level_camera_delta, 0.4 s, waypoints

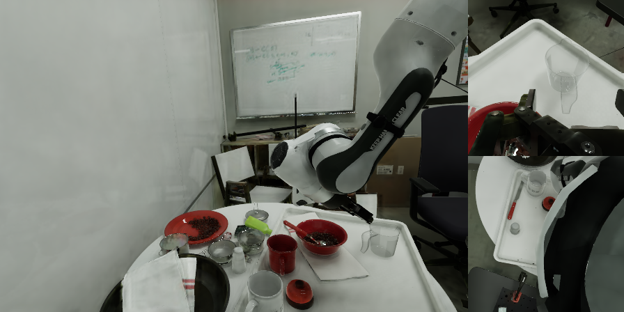R 340 352 616, 71 65 26, 33 1 -94, 83. Camera 518, -2 24 97, 100 7 0

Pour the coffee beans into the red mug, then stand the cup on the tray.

R499502495499502498501
